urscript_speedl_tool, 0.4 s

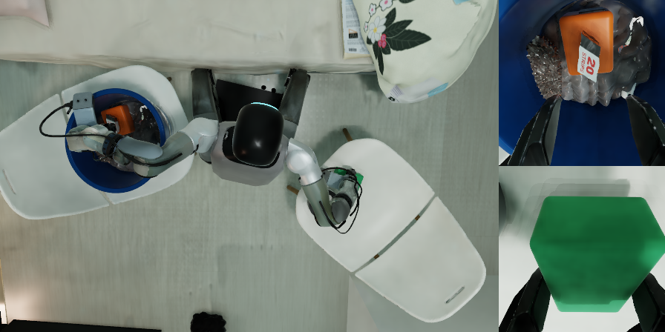R 345 1448 -314, 23 97 -1, 30 -6 95, 60. L -423 1149 -104, 0 100 7, 99 -1 16, 54. Camera 1908, -1 98 -18, 100 1 0

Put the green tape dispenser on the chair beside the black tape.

speedl(in_tool([0.002, 0.002, 0.001, 0.00, 0.00, 0.00]), a=5) # right
rq_move(194) # right
speedl(in_tool([0.000, 0.001, 0.000, 0.00, 0.00, 0.00]), a=5) # left
rq_move(78) # left
